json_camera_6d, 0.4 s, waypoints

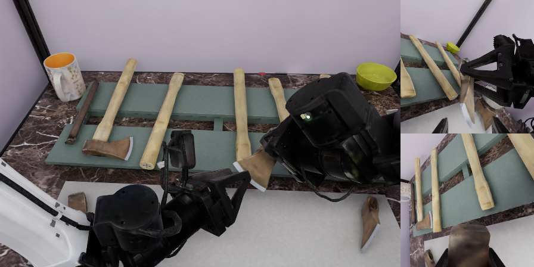R 129 22 518, -32 -4 95, 73 62 27, 36. L 53 70 473, 75 -46 48, 53 -1 -85, 43. Camera 562, -1 -71 -70
{"right": {"position": [0.129, 0.022, 0.518], "rotation": [0.601, -0.781, 0.171, 0.734, 0.623, 0.270], "gripper": 0.036}, "left": {"position": [0.053, 0.070, 0.473], "rotation": [-0.397, -0.886, -0.239, 0.534, -0.011, -0.846], "gripper": 0.043}}

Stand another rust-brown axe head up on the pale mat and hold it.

{"right": {"position": [0.117, -0.016, 0.500], "rotation": [0.688, -0.711, 0.146, 0.630, 0.685, 0.365], "gripper": 0.000}, "left": {"position": [0.055, 0.067, 0.471], "rotation": [-0.402, -0.883, -0.241, 0.526, -0.007, -0.850], "gripper": 0.043}}
